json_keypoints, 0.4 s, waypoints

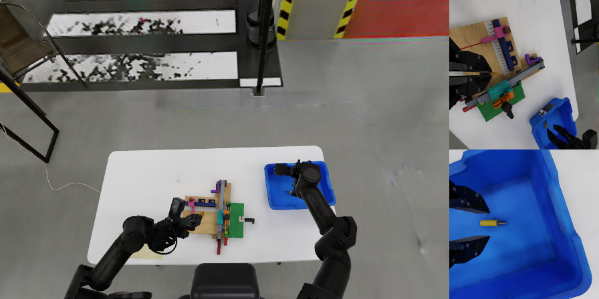R 549 -343 48, 1 0 -100, 96 -26 1, 40. L 370 113 180, 47 -43 -77, -46 -87 20, 5. Camera 55 -30 1339, 49 2 -87, 1 -100 -2
{"right": {"points": [547.5, -343.6, 167.8, 520.4, -335.3, 47.5, 578.0, -351.1, 48.2]}, "left": {"points": [313.6, 163.8, 272.7, 364.6, 102.0, 182.5, 375.9, 123.2, 177.7]}}

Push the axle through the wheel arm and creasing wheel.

{"right": {"points": [546.1, -343.7, 137.7, 518.4, -335.5, 17.5, 575.4, -351.3, 17.8]}, "left": {"points": [313.7, 163.6, 272.9, 365.7, 103.8, 182.3, 375.0, 121.1, 178.4]}}
